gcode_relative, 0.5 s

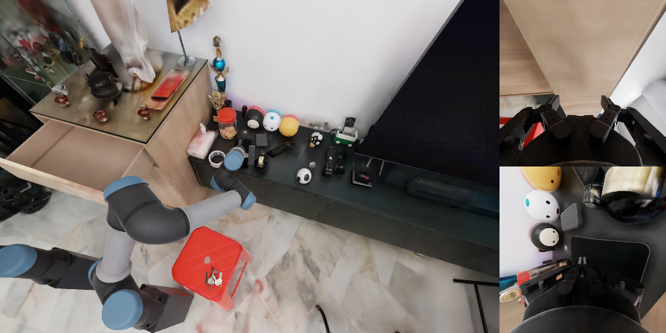R 815 -394 189, 72 15 -68, -66 -15 -74, 1. L 255 266 346, 82 -57 7, -9 0 100, 85. Camera 174 -657 1122, 50 17 -85, 32 -95 0

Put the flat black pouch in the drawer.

T1 G91 G1 X-0.4 Y0.4 Z-2.8 A0.2 B-0.1 C-0.1 S0.0
